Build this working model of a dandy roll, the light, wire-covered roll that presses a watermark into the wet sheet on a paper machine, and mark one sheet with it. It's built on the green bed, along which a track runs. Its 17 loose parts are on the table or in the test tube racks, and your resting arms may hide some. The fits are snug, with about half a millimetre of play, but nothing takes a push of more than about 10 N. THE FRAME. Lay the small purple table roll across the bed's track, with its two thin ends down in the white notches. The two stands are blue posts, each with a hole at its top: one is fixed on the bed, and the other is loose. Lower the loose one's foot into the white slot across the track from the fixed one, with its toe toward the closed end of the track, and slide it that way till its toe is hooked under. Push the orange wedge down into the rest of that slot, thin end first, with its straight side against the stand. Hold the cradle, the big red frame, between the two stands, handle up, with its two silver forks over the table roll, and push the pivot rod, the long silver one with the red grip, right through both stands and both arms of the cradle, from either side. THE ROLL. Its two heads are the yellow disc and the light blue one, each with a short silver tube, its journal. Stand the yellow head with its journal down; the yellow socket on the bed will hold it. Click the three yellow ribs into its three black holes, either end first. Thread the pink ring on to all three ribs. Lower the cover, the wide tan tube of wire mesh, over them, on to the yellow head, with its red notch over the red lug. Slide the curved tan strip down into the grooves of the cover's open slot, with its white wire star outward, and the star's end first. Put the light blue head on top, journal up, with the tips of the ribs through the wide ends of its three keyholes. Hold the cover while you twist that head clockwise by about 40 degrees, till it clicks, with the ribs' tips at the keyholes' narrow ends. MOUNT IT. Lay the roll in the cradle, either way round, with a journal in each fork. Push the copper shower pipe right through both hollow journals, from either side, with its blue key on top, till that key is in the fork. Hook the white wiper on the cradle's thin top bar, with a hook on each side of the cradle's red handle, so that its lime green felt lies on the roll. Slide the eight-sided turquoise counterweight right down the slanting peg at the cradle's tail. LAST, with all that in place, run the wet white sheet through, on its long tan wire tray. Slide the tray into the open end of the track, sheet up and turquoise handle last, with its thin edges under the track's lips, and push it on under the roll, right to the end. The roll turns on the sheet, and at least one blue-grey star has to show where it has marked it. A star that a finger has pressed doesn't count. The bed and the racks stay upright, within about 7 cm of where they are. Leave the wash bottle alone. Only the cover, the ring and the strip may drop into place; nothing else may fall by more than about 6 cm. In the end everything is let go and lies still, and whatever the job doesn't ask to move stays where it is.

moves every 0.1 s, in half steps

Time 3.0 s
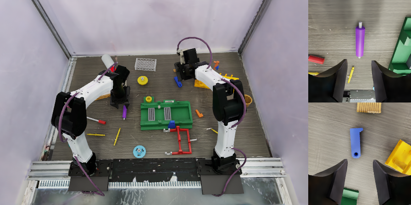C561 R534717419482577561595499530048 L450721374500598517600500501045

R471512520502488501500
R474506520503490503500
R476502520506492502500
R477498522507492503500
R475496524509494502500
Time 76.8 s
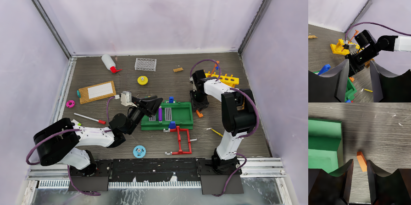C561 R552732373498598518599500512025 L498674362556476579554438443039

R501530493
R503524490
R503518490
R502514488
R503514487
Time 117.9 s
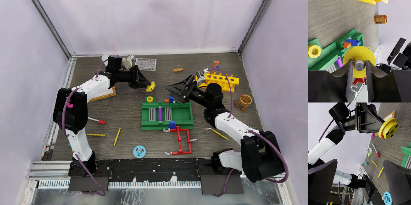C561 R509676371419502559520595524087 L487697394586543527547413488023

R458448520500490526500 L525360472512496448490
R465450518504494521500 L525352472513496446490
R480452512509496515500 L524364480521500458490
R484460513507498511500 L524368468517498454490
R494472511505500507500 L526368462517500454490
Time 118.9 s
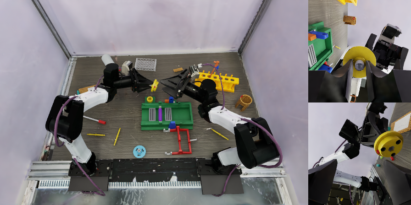C561 R503669374417493555509596525087 L492686387592520532518402509023

L510392472522498469490
L510392472522498469490
L509388474525496469490
L507390475527496470490
L506394479529498474490
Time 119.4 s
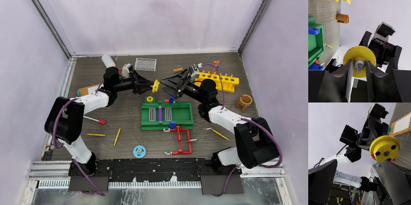C561 R503669374417493555509596525087 L493683384593515534511402514023

L504398483529498477490
L501402486531500481490
L501406483531500481490
L501408483532500482490
L501408483532500482490
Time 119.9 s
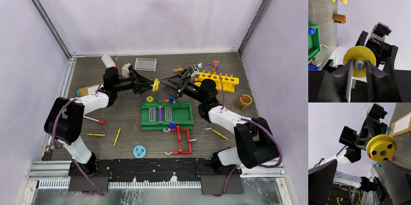C561 R503669374417493555509596525087 L493681384593512535508401514023

L501414483531500484490
L502430488526500487490
L499456494520500491490
L500482500511500496490
L500498503
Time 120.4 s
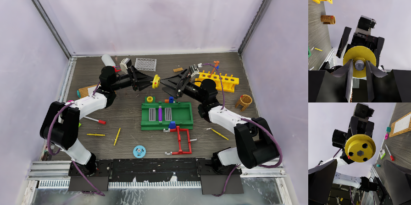C561 R503669374417493555509596525087 L493670382594502535501400502023

L500504503
L500506503
L500508503
L500508503
L500508503
L500508503
L500508503
L500508503
L500508503
L500508503
L500508503
L500508503
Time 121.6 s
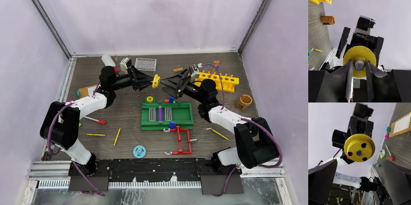C561 R503669374417493555509596525087 L494670382594501535501400501023

L500506503
hold
hold
hold
hold
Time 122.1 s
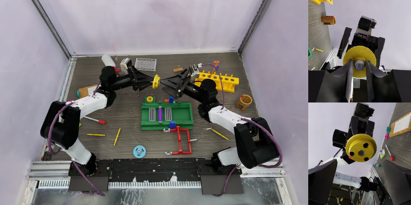C561 R503669374417493555509596525087 L494671382594502535502400501023

hold
R491502505497500503500
R481502508497498507500
R473500514497498507500
R469488516501498508500
R472472516507500508500
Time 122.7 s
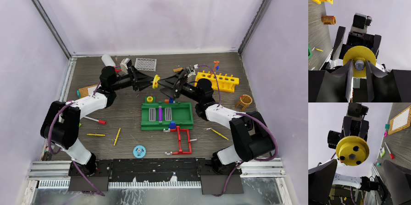C561 R500673376416496554508598520087 L494671382594502535502400501023

R481468510509502508500
R485472509509502505500
R485478509506502505500
R481478510506502505500
R480482512505502504500
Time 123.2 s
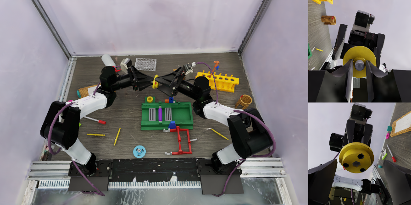C561 R497671378416494554507598521087 L494671382594502535502400501023

R481482510505502504500
R487482507506502505500
R492484504505502504500
R494486501505502504500
R497484500505502504500
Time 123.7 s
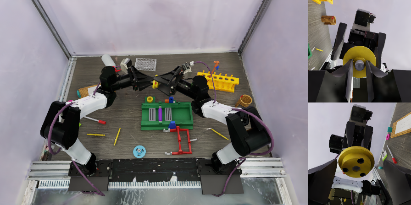C561 R496671379416494554507598521087 L494671382594502535502400501023

R497484500505502504500
R496484499506500502500
R496484499506500502500
R497484500506500502500
R500488500
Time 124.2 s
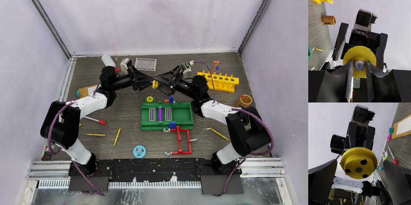C561 R495670379416493554506597523087 L494671382594502535502400501023

R500494500
hold
hold
R500500500500500500462
R500500500500500500462
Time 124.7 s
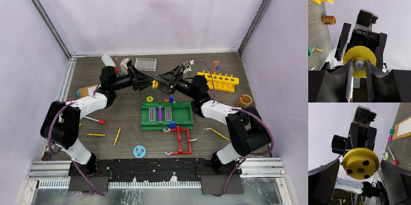C561 R495669379416492554506597524070 L494671382594502535502400501023

R500500500500500500472
R500498497499500502487
R501498498499500502487
R501498498499500502487
R501500498
R500500497
R500500497
R500500497
L500500500500500500518
L500500500500500500518
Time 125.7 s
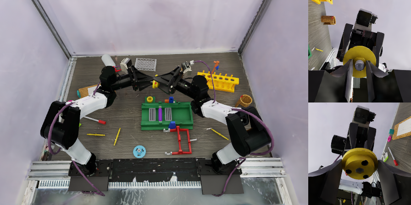C561 R495669379416492554506597523064 L494671382594502535502400501031

L500500500500500500516
hold
hold
hold
hold
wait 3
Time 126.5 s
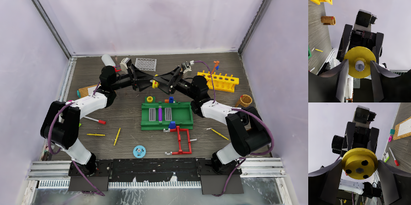C561 R495669379417491554505597523064 L494670382594502535502400501040

hold
L478502490
L455502482500498500500
L431504470502496501500
L413498461507496503500
R498514506503494484490 L411492451524500512500
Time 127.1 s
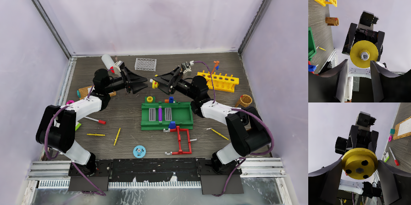C561 R495669379416492554505597523064 L484672381592503539503400502040

R492526509504488470490 L414498444538504520500
R489536514505484455490 L426514442543506527500
R488536518508480449490 L433530443543506532500
R488544518507480447490 L442538448543508535500
R492562517503478443490 L445540450543506535500
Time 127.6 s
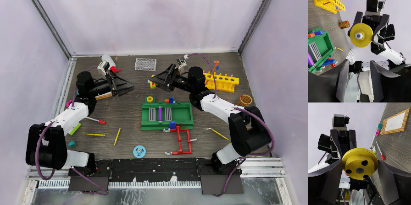C561 R492672381412507547524592531064 L470672374591506542518405476040

R493576518498478442490 L447542452543506535500
R492584517497478441490 L448544450543506535500
R493586512495478439490 L449542451543506535500
R495582509497478441490 L451542453543506535500
R495580506497478441490 L453544454543506535500
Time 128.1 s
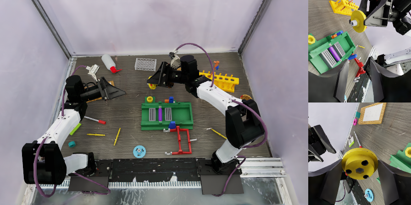C561 R490680385414533539548579538064 L459675369588512546537421450040

R493580505497478441490 L455544453543506535500
R498582506498480439490 L455546453542506534500
R499580507498480439490 L457544455542508534500
R502580504498480439490 L457544455542508534500
R503578505498480439490 L460542454542508531500
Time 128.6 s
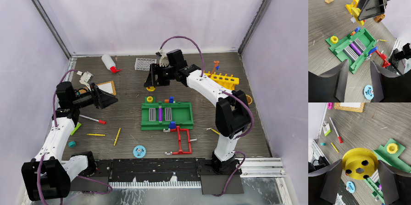C561 R487690388425558531565560547064 L449679365584517551552448432040

R506580505498480439490 L463544454542508531500
R507578503498480439490 L464542453542508531500
R510580503498480439490 L464540455542508531500
R512578502496482438490 L466540457540508530500
R513578503496482438490 L467542455540510530500
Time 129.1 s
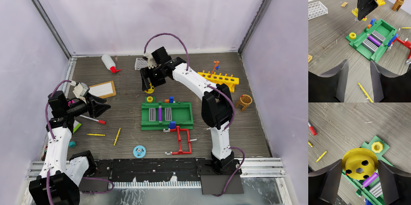C561 R484700391443578526574535557064 L440683360580519558560482422040

R514580501496482438490 L470542455539510529500
R518584499496482438490 L485534462526512519500
R521584499495482439490 L501526467514512509500
R525566495495488452490 L514520473503512500500
R526560493494490459490 L516516477498510496500
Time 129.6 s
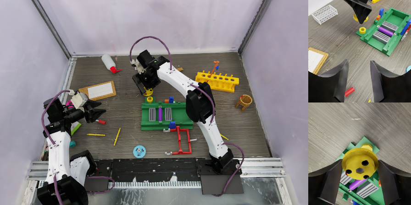C561 R483712393465591524575512566064 L435686357577520560561504421040

R528552491495492465490 L515514479495508493500
R521546496496492471490 L514512480493508492500
R515546497494494472490 L512512482493506492500
R516540493492496478490 L510506488497506495500
R518536491492498481490 L505502494
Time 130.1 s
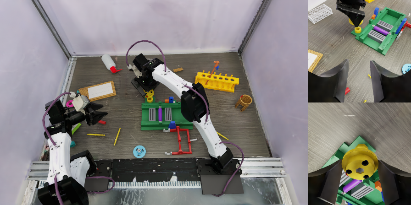C561 R483718394475594524573502568064 L437688355580519557558500419040

R519532490491498485490
R518532491493498487490
R513538490492498488490
R513544490492498488490
R512544489490498490490
